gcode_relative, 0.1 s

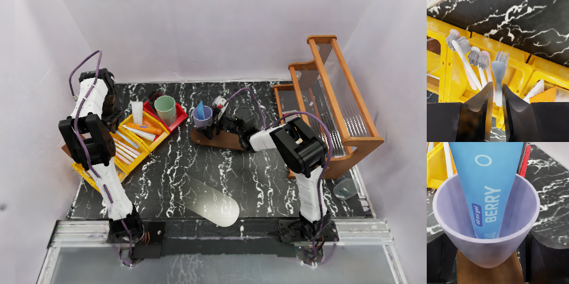R 413 70 111, 40 91 -5, 91 -40 0, 71. L 387 438 113, -7 41 -91, 92 -33 -22, 7. Camera -123 11 849, 51 2 -86, 0 -100 -2

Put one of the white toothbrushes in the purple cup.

T1 G91 G1 X0.0 Y0.0 Z0.0 A0.0 B0.0 C0.0 S30.4
T2 G91 G1 X-1.0 Y-1.4 Z22.5 A2.6 B-1.9 C-1.4 S0.0
